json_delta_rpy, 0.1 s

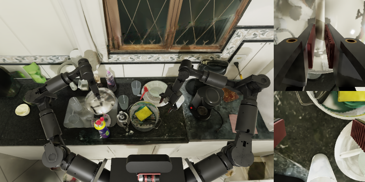R 386 -154 216, -7 15 -99, 81 59 3, 84. L 460 325 250, 0 1 -100, -90 -44 0, 12. Camera -86 34 1227, 52 1 -86, 0 -100 -1

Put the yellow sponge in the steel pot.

{"right": {"position": {"x": -15.5, "y": -28.4, "z": 5.7}, "rotation": {"roll": -0.2, "pitch": 0.5, "yaw": -0.1}, "grip": 1.00}, "left": {"grip": 0.00}}
